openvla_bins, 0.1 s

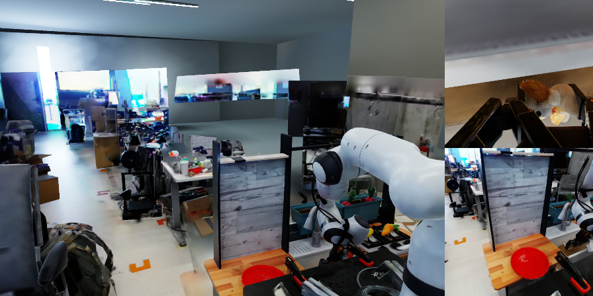R 480 575 1268, -23 82 52, -95 -8 -30, 52. Camera 763, 0 -98 -22

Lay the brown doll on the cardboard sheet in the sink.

128 128 128 128 128 128 228
